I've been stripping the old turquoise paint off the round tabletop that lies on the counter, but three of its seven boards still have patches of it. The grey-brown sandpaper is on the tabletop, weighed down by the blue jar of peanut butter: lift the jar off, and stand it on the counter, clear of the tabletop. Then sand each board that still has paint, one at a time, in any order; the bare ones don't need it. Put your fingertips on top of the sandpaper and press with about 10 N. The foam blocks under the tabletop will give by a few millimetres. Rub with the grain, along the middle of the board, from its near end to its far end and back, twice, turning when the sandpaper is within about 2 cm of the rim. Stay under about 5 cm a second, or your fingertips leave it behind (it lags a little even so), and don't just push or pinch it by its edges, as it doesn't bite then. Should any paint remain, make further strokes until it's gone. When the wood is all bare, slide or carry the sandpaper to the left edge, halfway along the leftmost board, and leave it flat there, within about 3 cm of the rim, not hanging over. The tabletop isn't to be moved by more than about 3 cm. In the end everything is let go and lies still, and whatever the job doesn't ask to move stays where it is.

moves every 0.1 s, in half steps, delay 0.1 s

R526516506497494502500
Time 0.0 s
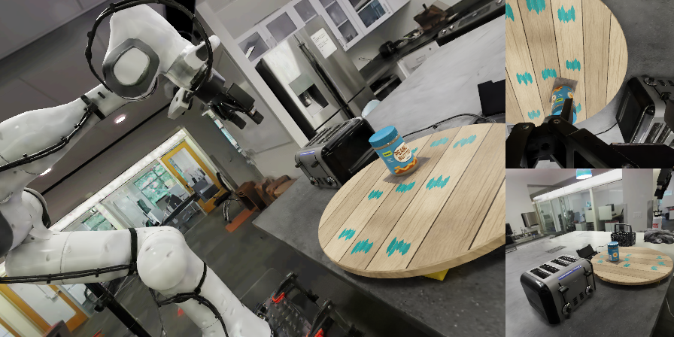C508 R498505413519595525456485589088e369461376

R550530511492486502500
R560534512490484503500
R577540514489480504500
R588540512488478503500
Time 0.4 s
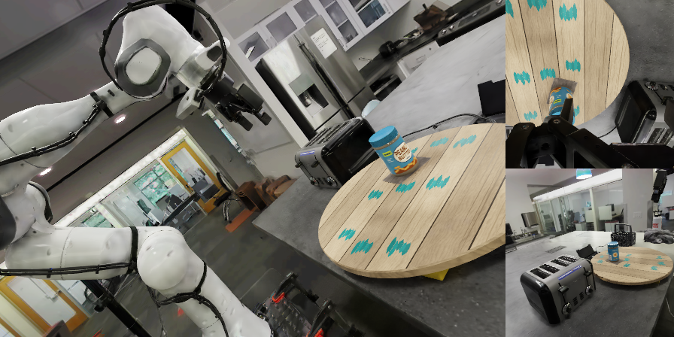C508 R501509415516596524453486587088e373458377

R594538511488478503500
R598540510486476503500
R601540511484476504500
R601538511484476504500
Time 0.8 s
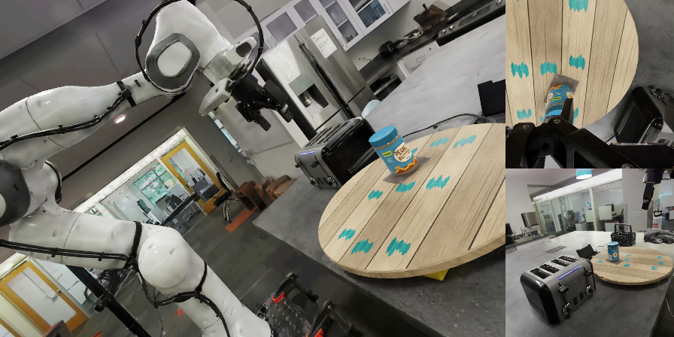C508 R512517417512597520445490583088e386452380

R604540512485476502500
R605540511485476502500
R603540510485476502500
R601540511484474504500
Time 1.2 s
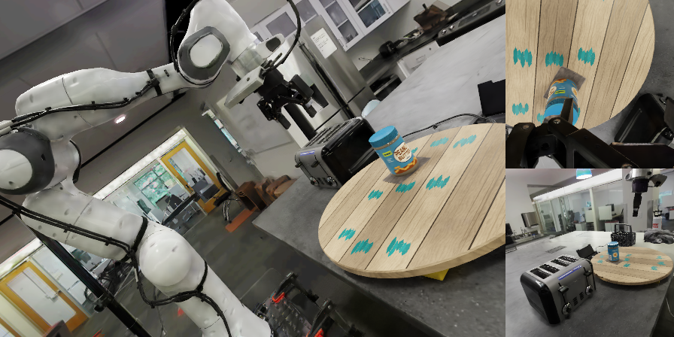C508 R525525420507599514435494576088e403448387

R601542511484474504500
R599542512486474503500
R599546512486474503500
R600550514486472503500
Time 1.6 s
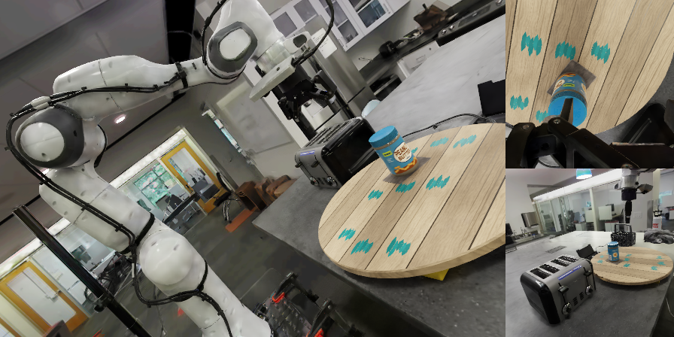C508 R537533422503600507426497568088e418448395

R597550516486472503500
R595554517489478502500
R592556519494486501500
R585554516497490499500
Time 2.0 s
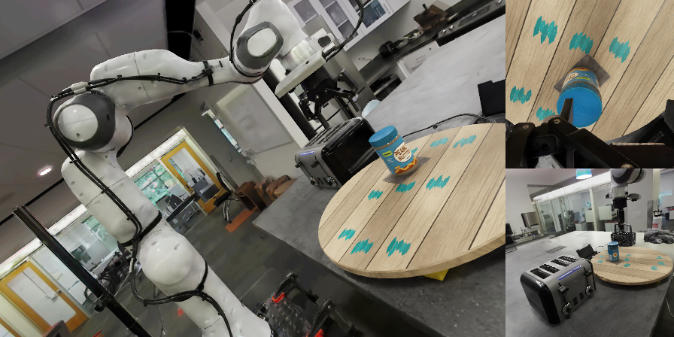C508 R546541424500600501420500560088e430451402

R567538512499494498500
R558532508
R548526507
R542522506
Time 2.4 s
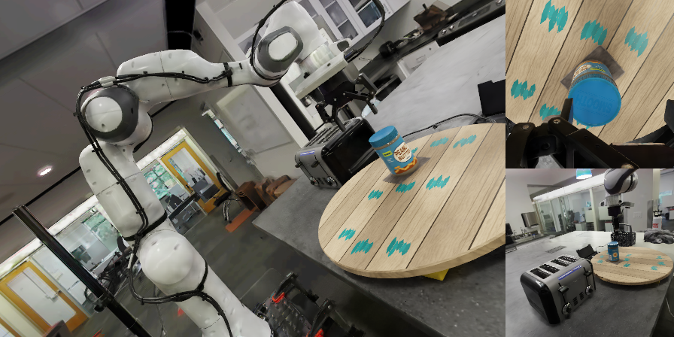C508 R555549426500600499419500558088e440454407

R539520503
R536518502
R533514502
R531512501
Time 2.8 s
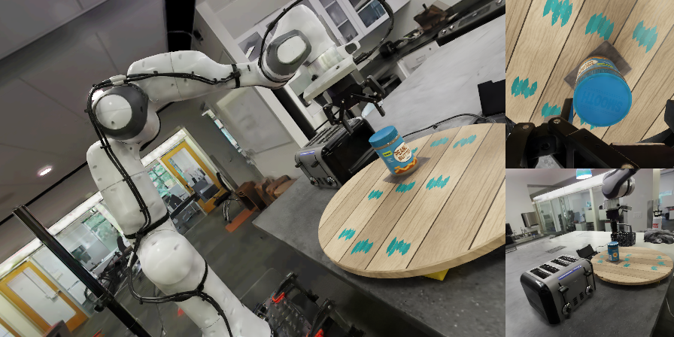C508 R557553426500600499419500558088e443456409

R529510502
R529510502
R526508501
R523504500
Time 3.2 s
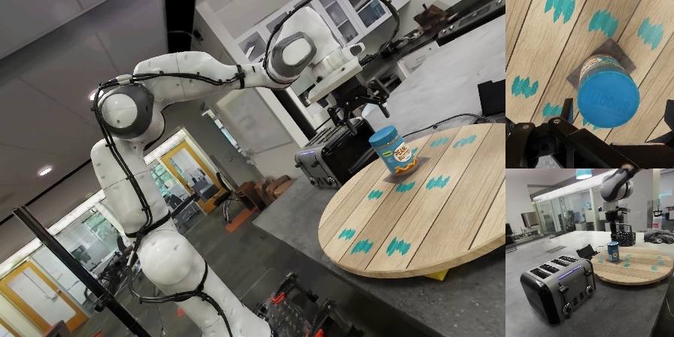C508 R559556427500600499419500558088e445457410

R521500500
R519496501
R517494502
R514494501
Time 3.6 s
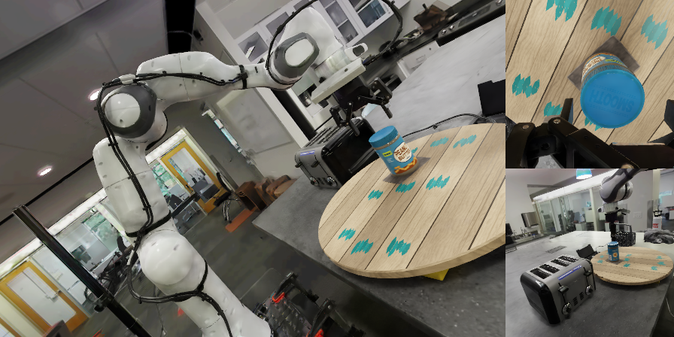C508 R561556427500600500418501558088e446458410

R509496499
R504498500
hold
hold
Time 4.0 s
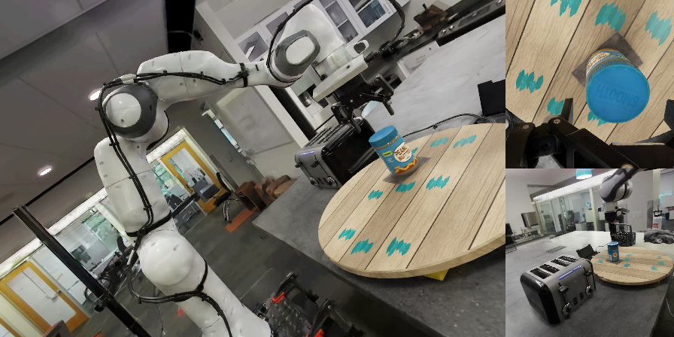C508 R562556427501600500418501557088e447459411

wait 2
R498524504
R498550508
R495568507
R492574507
R489568504
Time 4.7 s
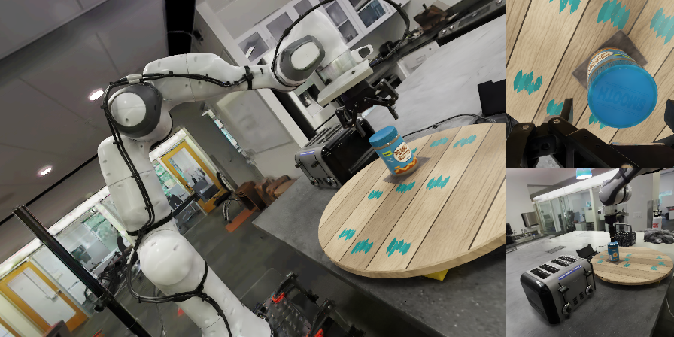C508 R563561427501600500418501558088e449460412

R489544504
R488532503
R488524503
R488524503
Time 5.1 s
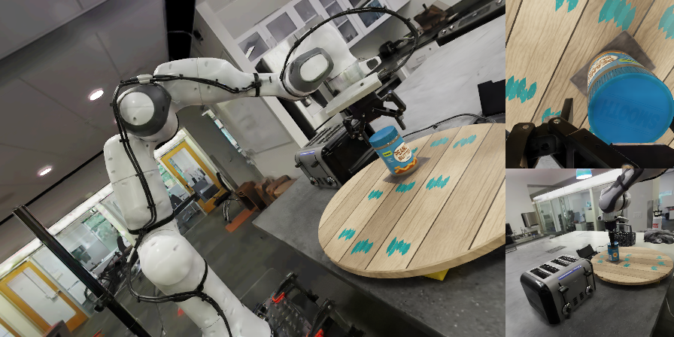C508 R563569427501600499418501558088e451462413

R488524503
R488526503
R488524503
R487524501
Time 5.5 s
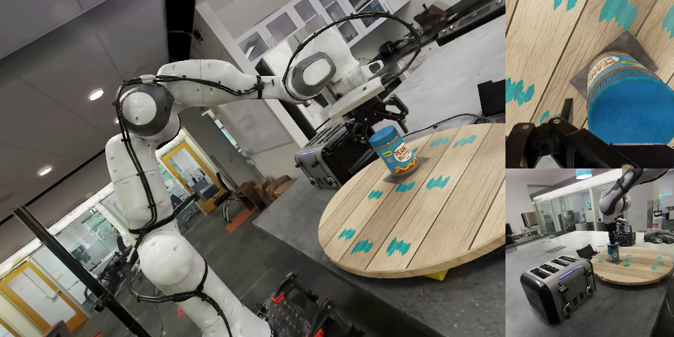C508 R563572428501600499418501558088e452462414

R487520501
R487514501
R487508501
R488504503
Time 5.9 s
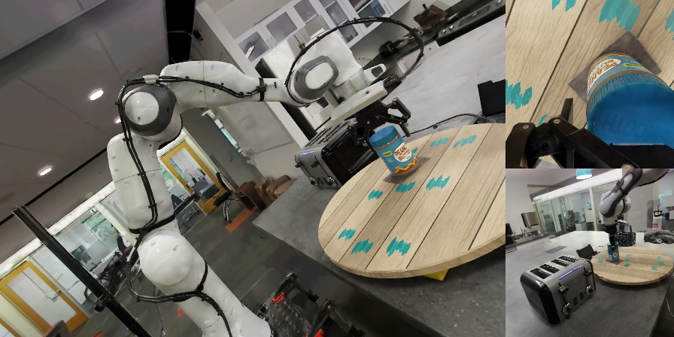C508 R563574427501600499418501558088e453463414

R488504503
R488502503
R489500502
R491496501
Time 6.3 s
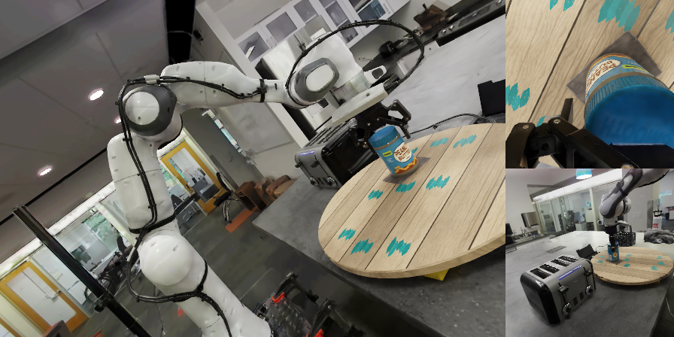C508 R563575428501600500418501557088e453463414

R493492500
R495492499
R497496499
hold
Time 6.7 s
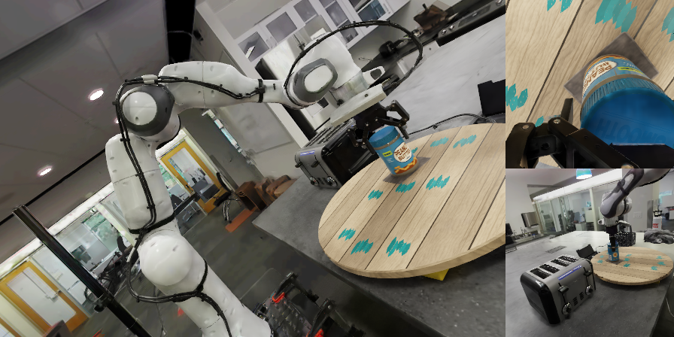C508 R562575428501600500418501557088e452462413

hold
hold
hold
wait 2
R502502499500500500460
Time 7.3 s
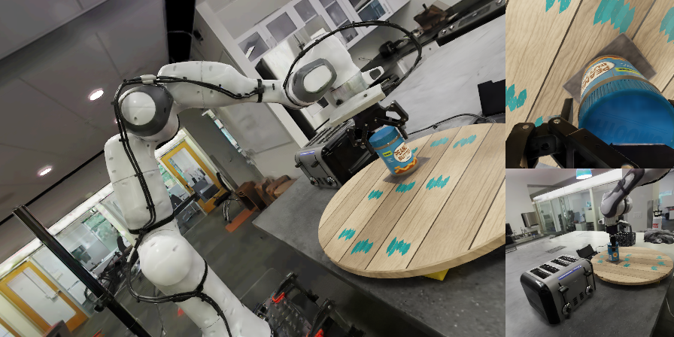C508 R561575428501600501418500557088e452462413

R502502499500500500460
R503502501500500500460
R503502501500500500460
R503502501500500500460
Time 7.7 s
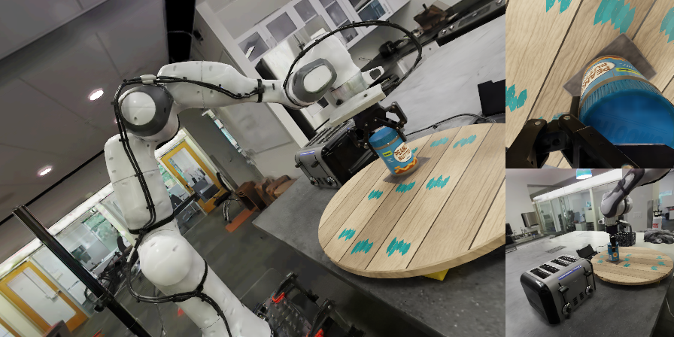C508 R561575428501600501418500557076e451462413

R503502501500500500460
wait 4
R496464505
R487426510
R461426525
R436430537
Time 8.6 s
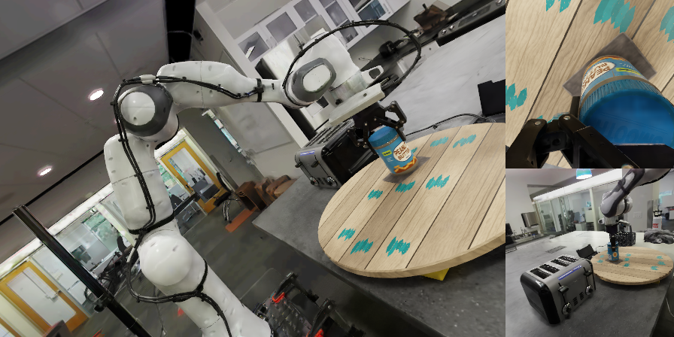C508 R561573428501600501418500557076e451461413

R416444543
R397460545
R390470545497504502490
R394474540497506499490
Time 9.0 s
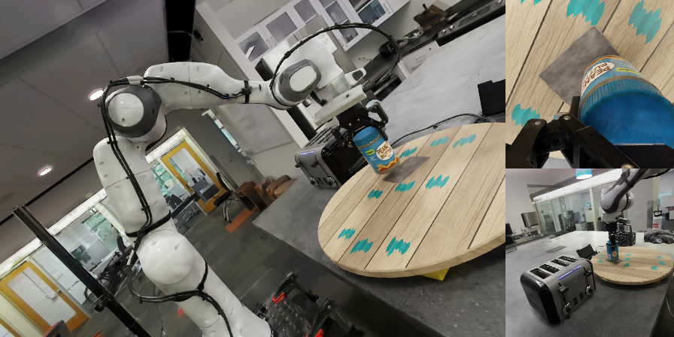C508 R551569436500600501417499555076e443457411

R398474540496506498490
R400474539498506497490
R405474539498506497490
R403474540500506496490
